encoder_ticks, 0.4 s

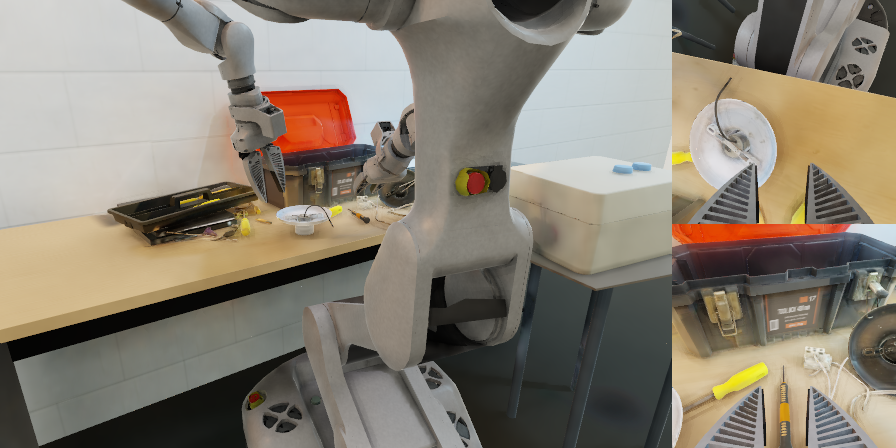R joints 29 -11 -162 -136 133 65 -55, 549 -114 94, 79 0 -61, 1 -100 1, 40. L joints -31 57 128 -108 -1 -20 -55, 488 157 131, 10 -22 -97, -40 88 -24, 46. Camera -496 372 406, 88 -34 -34, -36 -93 0
2374,1922,200,501,3563,2785,1426,40,1690,2700,3510,817,2036,1825,1422,46

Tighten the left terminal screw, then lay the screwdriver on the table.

2425,1916,201,452,3570,2787,1423,48,1690,2700,3510,817,2036,1825,1422,48
